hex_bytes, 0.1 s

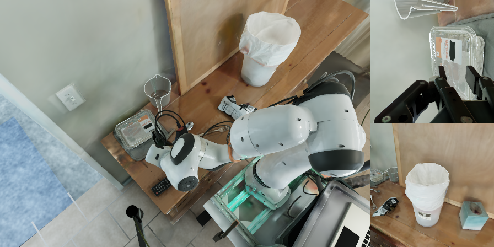R -146 922 414, -41 53 74, 25 85 -47, 33. Camera 1073, -1 89 45, 100 2 0

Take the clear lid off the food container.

7E380C7F181E7EA7EA9E4
